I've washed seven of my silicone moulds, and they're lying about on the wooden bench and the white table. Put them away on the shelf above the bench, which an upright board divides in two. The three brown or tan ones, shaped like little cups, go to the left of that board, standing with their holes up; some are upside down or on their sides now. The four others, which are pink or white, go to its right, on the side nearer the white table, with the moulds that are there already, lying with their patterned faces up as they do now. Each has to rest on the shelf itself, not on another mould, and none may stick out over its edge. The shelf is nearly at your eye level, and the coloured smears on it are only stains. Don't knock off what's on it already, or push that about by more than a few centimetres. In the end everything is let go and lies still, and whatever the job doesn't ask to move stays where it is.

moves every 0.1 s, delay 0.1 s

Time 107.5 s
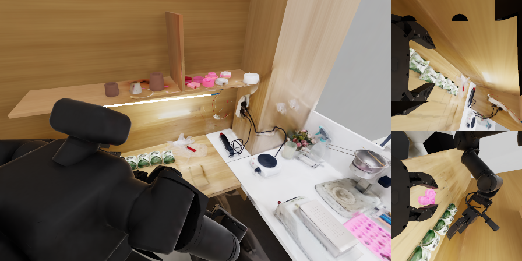C535 R402672387417546530535501594056e524651317 L396672445553559561576497436108e343655329

R524496513500505499490
R529493515500507499490
R535494520500508498490
R523495513500505499490
R524495514500506499490
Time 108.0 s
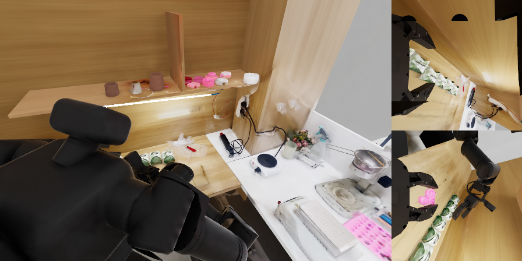C535 R415670394421548538544501590056e529648313 L396672445553559561576497436108e343655329

R528494515500507499490
R534493519500508499490
R524495513500505499490
R524495513500505499490
R529494515500506499490
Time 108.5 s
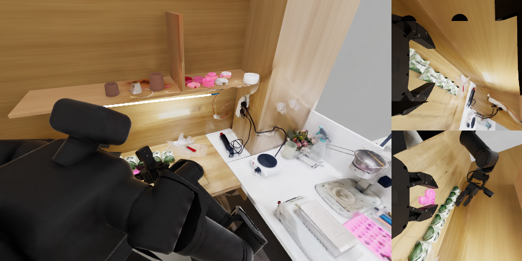C535 R427667400426549546553502585056e533645310 L396672445553559561576497436108e343655329

R535494520500508498490
R524496513500506499490
R524495513500506499490
R529495515499507499490
R535493520500508498490
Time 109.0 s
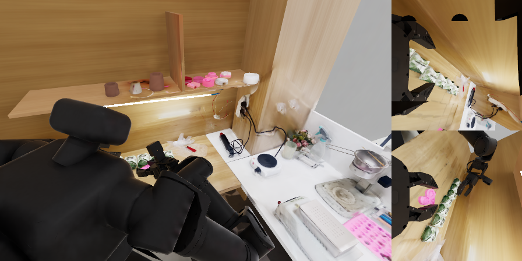C535 R440665407432551553562502579056e536643308 L396672445553559561576497436108e343655329

R525495514500505499490
R525495514500505499490
R530494516500507499490
R537493520500509498490
R526495514500506498490
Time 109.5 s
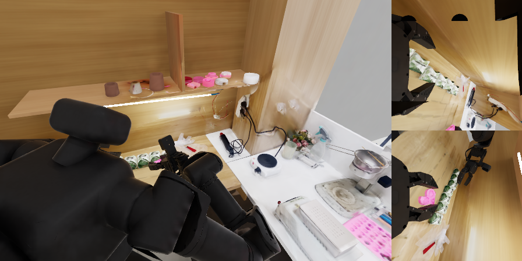C535 R454662415439552559570501571056e539641307 L396672445553559561576497436108e343655329

R525493514500505499490e507492502
R529491516500507499490
R537489521501509498490
R524491513501505499490
R524489513501506499490
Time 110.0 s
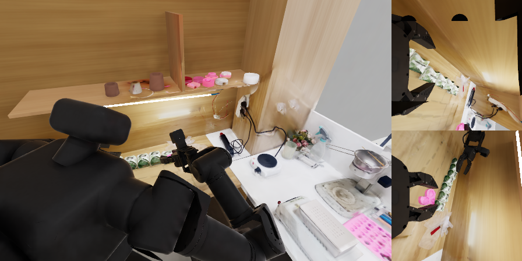C535 R468659422447554565578500563056e541638308 L396672445553559561576497436108e343655329

R528486515500507499490
R533482519501509499490
R523486514501506500490
R528480516501507500490
R539472521501511499490
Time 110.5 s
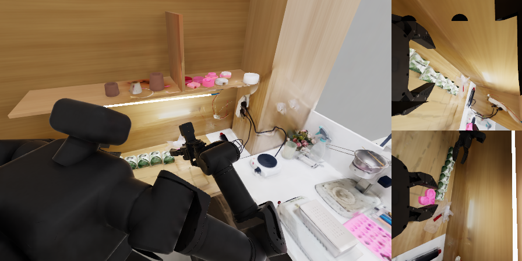C535 R480654428455555571584500554056e542636311 L396672445553559561576497436108e343655329

R546460526503514499490
R542457524504513500490
R540453523504513501490
R538451521504513501490
R535448520505512501490e509478522
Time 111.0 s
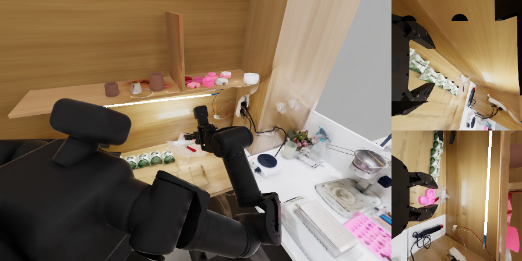C535 R501636438473553580594498533056e542633320 L396672445553559561576497436108e343655329

R533447518505512501490e514471519
R536448517504513499490
R533448517504512500490
R531447517504511501490e510466518
R533446517504512501490e513462514
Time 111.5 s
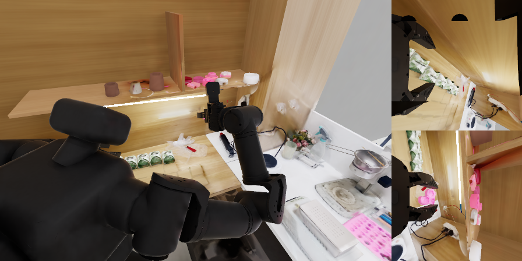C535 R517612446490547588599498512056e545622331 L396672445553559561576497436108e343655329

R535448516504513500490
R532449516504512500490
R530449516504511500490
R530447516504511500490e502462515
R530447516504512501490e501460514
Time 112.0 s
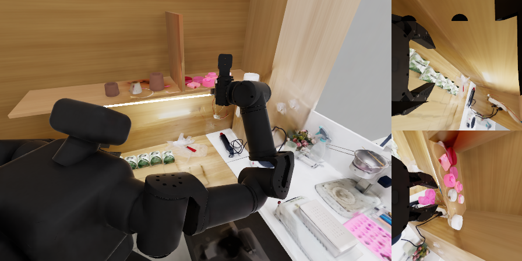C535 R536585455511541590599499488056e547605340 L396672445553559561576497436108e343655329

R533448515504512500490
R518468509502507500490
R504487503
hold
hold
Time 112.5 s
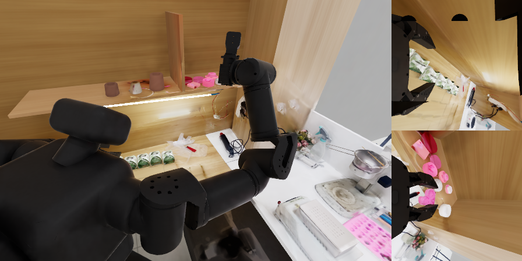C535 R544572459521539590597500477056e546594345 L396672445553559561576497436108e343655329

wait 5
R503502512
R506505524
R507507531
R507507534
R506505530
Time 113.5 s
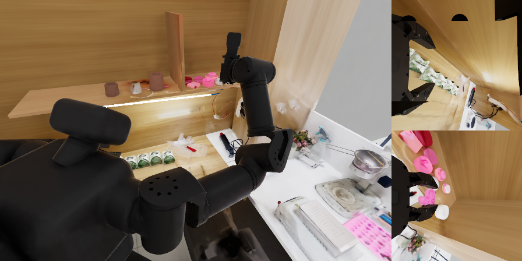C535 R547575470521539590597500477056e543591348 L396672445553559561576497436108e343655329

R506506529500499500490
R507506530
R507508527
R503504516
R503506511
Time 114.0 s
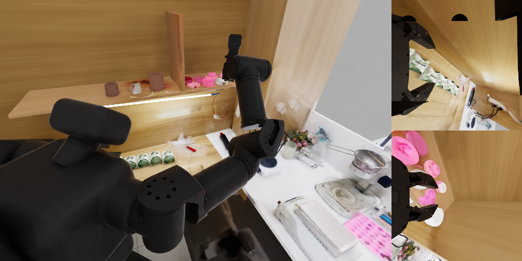C535 R550578483520539590598500478056e539587353 L396672445553559561576497436108e343655329

R503508511
R502512510
R501510508
R502509507
R501508506
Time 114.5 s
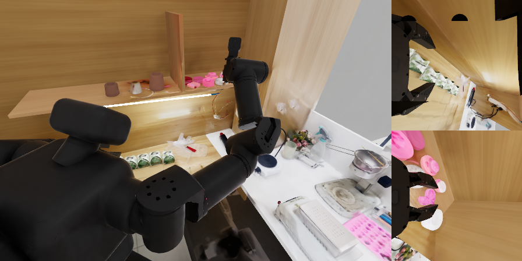C535 R551581488520538590598500478056e537587355 L396672445553559561576497436108e343655329

R501507505
R501506505
R501507505
R501506504
R500504502
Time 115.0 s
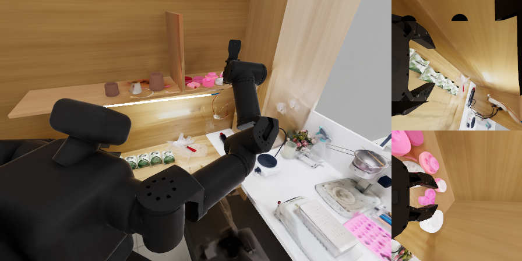C535 R552584490520538590598500478056e536587356 L396672445553559561576497436108e343655329

R500502501
hold
hold
hold
hold
R500501500501500500514
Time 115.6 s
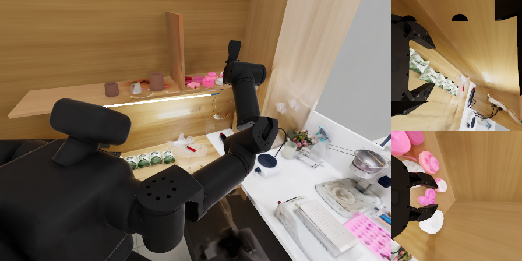C535 R552584490520539590598500478056e536588356 L396672445553559561576497436108e343655329

R500501500501500500514
R501501499500500500512
R502498499500501500506
R501498500
hold
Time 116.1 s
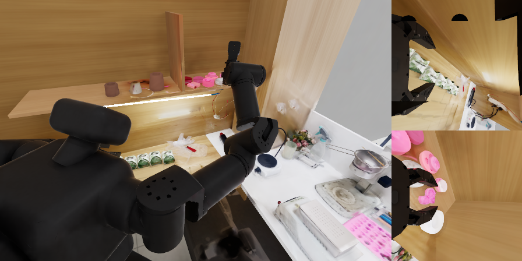C535 R552585490521538590597500478068e537588356 L396672445553559561576497436108e343655329

hold
hold
R497492487
R494485474
R497487479
R497489479
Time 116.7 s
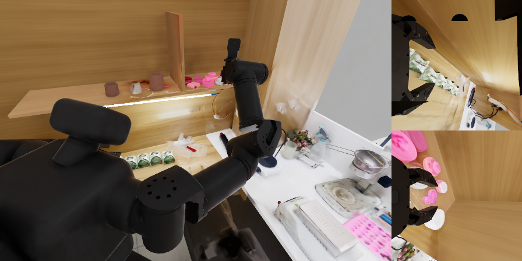C535 R550580485521538590597500478068e539589354 L396672445553559561576497436108e343655329

R495488473
R495481469
R497488480
R498484472500500500521
R497478458500500500521
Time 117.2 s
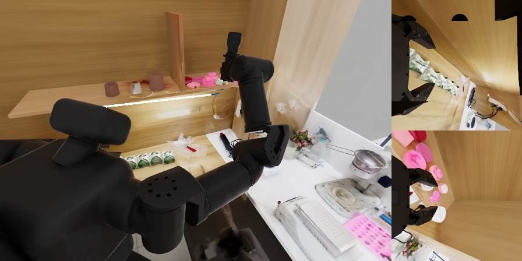C535 R547574472520539590597500478070e543590349 L396672445553559561576497436108e343655329

R500467451501500500516
R502470451501500499506
R502468452
R502467451e519480471
R502479471e514484478
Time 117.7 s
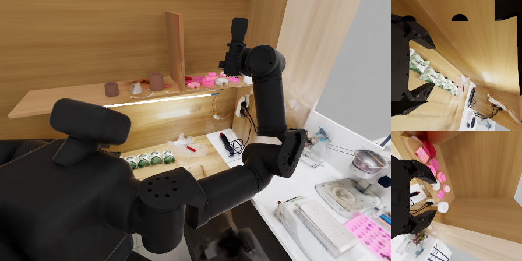C535 R545560448519538590598501479089e548588342 L396672445553559561576497436108e343655329

R505493490
R500504500
R500502500
R501502500
R501502500
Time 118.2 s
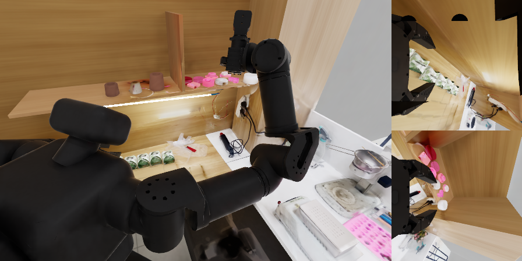C535 R546556443520537591598500478089e551584337 L396672445553559561576497436108e343655329

hold
hold
hold
hold
hold
